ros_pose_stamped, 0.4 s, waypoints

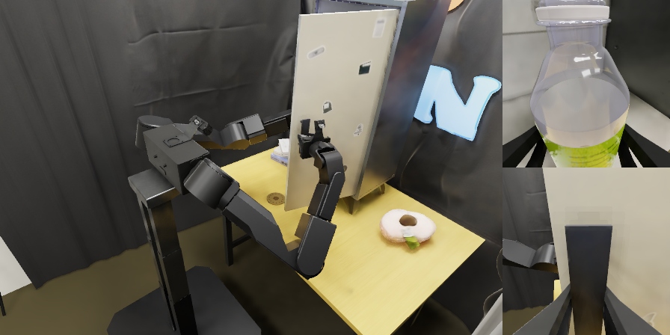R 507 -202 504, 31 95 0, 95 -31 -1, 29. L 871 -86 424, 86 -48 -16, -49 -87 -1, 64. Base. Camera -245 -845 1035, 51 64 -56, 78 -62 0
right_pose: {position: {x: 0.5066, y: -0.2018, z: 0.5043}, orientation: {x: -0.575, y: -0.412, z: -0.572, w: 0.416}}
right_gripper: {position: 0.0290}
left_pose: {position: {x: 0.8713, y: -0.0858, z: 0.4243}, orientation: {x: 0.737, y: -0.197, z: 0.626, w: 0.161}}
left_gripper: {position: 0.0635}
base: {forward: 0.0000, left: 0.0000, turn_left: 0.000}

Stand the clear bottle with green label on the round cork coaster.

right_pose: {position: {x: 0.5066, y: -0.2015, z: 0.5042}, orientation: {x: -0.575, y: -0.412, z: -0.572, w: 0.415}}
right_gripper: {position: 0.0000}
left_pose: {position: {x: 0.8714, y: -0.0865, z: 0.4228}, orientation: {x: 0.738, y: -0.197, z: 0.625, w: 0.161}}
left_gripper: {position: 0.0531}
